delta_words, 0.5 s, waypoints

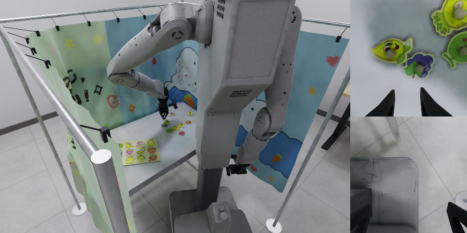R 417 1178 1011, -5 92 38, 99 0 12, 89. L -87 898 1306, -1 100 0, 17 0 -98, 30. Base. Head 17 69. Camera 968, 0 56 83, 100 0 0

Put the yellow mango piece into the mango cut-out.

R right 0 tipaway 0 close 1 L right 6 down 9 away 8 cw 1 open 2 B500500500 E500501
